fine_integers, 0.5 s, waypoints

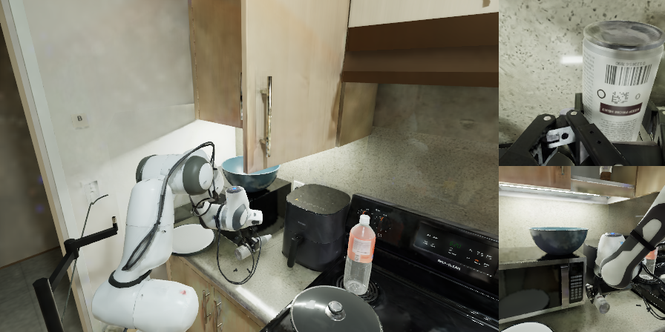R 586 169 67, 25 -3 -97, 11 99 0, 54. Camera -232 -530 858, 71 61 -33, 65 -76 0
58629,16908,6730,1652,28788,-198,5442

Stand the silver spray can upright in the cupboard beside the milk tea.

57005,14194,12730,1788,27752,208,1391
